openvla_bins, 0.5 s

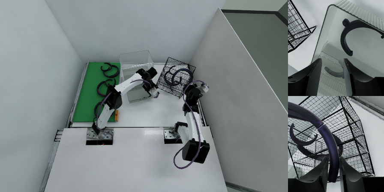R 342 -77 879, 36 -70 62, 69 64 33, 16. L 51 -68 972, 34 42 84, -77 64 -1, 34. Camera 964, 4 -47 -88

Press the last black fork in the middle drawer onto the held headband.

129 129 129 127 128 129 0 132 129 134 129 132 127 96
